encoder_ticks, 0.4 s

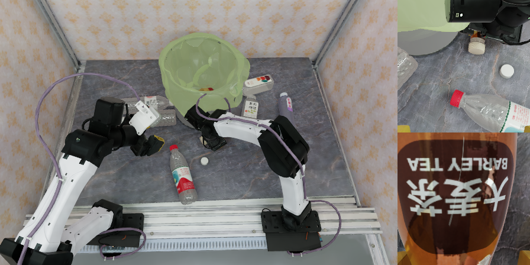R joints 46 117 80 -42 21 105, 330 -49 24, 37 -13 -92, -82 -50 -26, 57. L joints -16 55 62 -54 23 24, 223 148 254, 44 -58 -69, -78 -62 1, 61. Camera -151 37 947, 48 -3 -88, -2 -100 2
2574,3378,2958,1566,2292,3244,57,1863,2677,2752,1432,2313,2317,61

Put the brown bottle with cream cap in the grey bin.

2570,3377,2951,1589,2273,3238,58,1863,2677,2752,1432,2313,2317,62
